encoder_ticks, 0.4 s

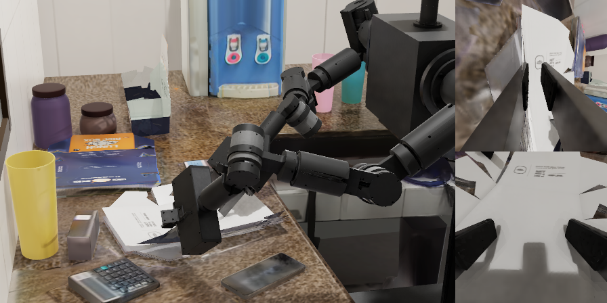R joints 161 -115 -1 52 26 -56 -114, 540 105 27, 69 37 -62, 47 -88 0, 86. L joints -147 -83 105 -50 -54 74 -18, 657 271 54, 38 -64 -67, 3 -72 70, 14. Camera 801 1649 796, -18 -91 -38, -98 19 0
3877,743,2041,2640,2341,1412,746,86,372,1099,3244,1484,1434,2893,1841,14

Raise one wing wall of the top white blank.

3875,743,2040,2640,2344,1409,745,86,374,1099,3243,1487,1435,2890,1843,0
